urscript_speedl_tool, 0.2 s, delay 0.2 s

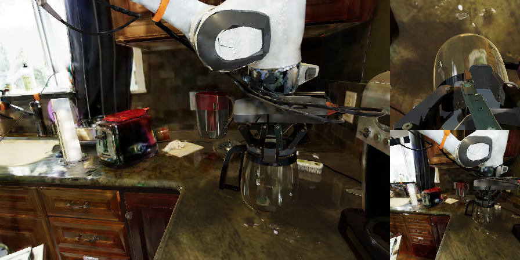R 162 201 446, 9 96 26, -94 0 33, 27. Camera 371, -2 28 96, 100 6 0

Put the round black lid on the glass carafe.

speedl(in_tool([-0.003, 0.001, -0.001, 0.00, 0.00, 0.00]), a=5)
rq_move(254)
